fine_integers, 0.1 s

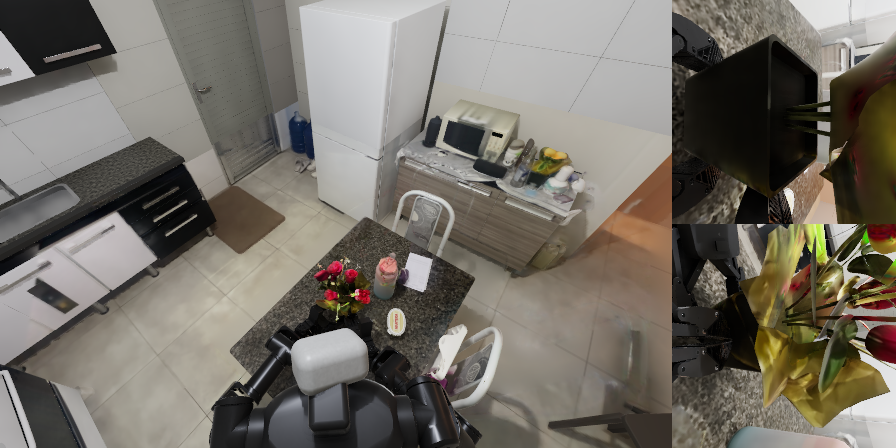R 464 -78 125, 89 24 -38, 19 -97 -15, 0. L 511 -44 59, 58 -70 -40, -77 -64 0, 80. Camera -89 -29 1328, 67 -2 -74, -6 -100 -3
46394,-7765,12487,-24319,-1137,-15856,0,51104,-4392,5886,20828,-9780,13588,7997

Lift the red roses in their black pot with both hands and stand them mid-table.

46399,-11918,12817,-24733,499,-16449,0,51410,-9762,6332,19664,-10945,12972,4014
